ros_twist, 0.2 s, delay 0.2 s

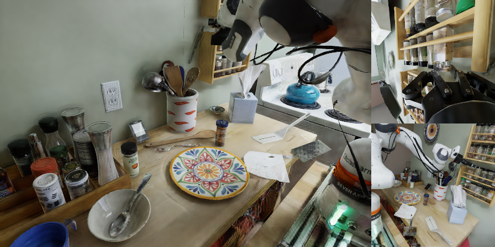R 673 -231 439, 68 -70 -23, 72 70 2, 43. Camera 24 616 467, 64 -62 -46, -69 -73 3

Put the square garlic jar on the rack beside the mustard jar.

twist: {linear: {x: -0.003, y: 0.012, z: -0.004}, angular: {x: -0.04, y: -0.02, z: 0.00}}
gripper: {position: 0.056}
